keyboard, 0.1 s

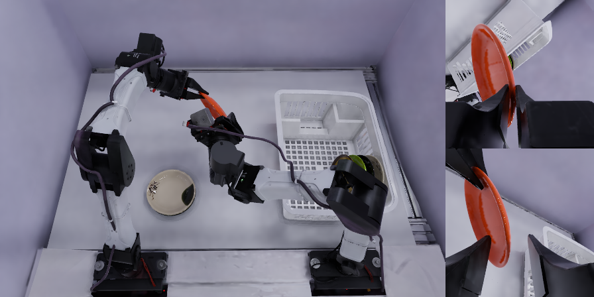R 3 707 500, -8 -1 100, 84 -54 6, 48. L -59 714 591, 68 69 24, 31 -57 76, 5. Camera 968, 0 87 50, 100 0 0

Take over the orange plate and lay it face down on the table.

R> d1 r3 s7 x1 L> a2 f5 s1 x5
